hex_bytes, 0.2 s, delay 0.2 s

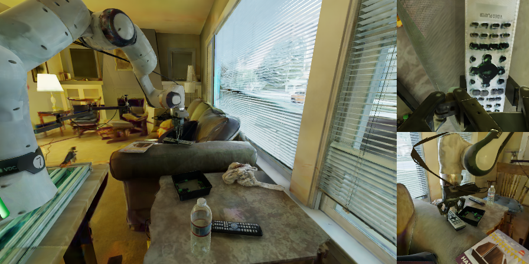R -121 346 964, 0 100 2, 20 -2 98, 49. Camera 520, 0 28 96, 100 -2 0

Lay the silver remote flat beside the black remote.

61F5DE8367FA8047C4E6D
